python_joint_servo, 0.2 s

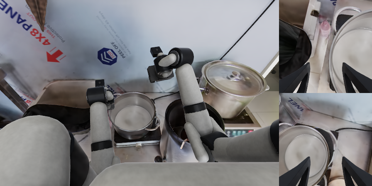R joints -8 -8 -17 -116 17 89 19, 582 -19 395, 58 18 -79, 29 -96 0, 49. L joints 14 -6 5 -127 -10 82 -1, 516 232 263, 53 11 -84, 20 -98 0, 49. Torso joints 484. Base. Camera 65 59 812, 70 0 -71, 0 -100 0
right.servo_j([-0.147, -0.141, -0.294, -2.018, 0.292, 1.558, 0.336])
right.gripper.move(0.049)
left.servo_j([0.236, -0.098, 0.079, -2.223, -0.177, 1.432, -0.025])
left.gripper.move(0.049)
torso.move(0.484)
base.move(0.000, 0.000, 0.000)

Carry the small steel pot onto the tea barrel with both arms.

right.gripper.move(0.050)
left.gripper.move(0.050)
base.move(-0.008, -0.004, 0.000)
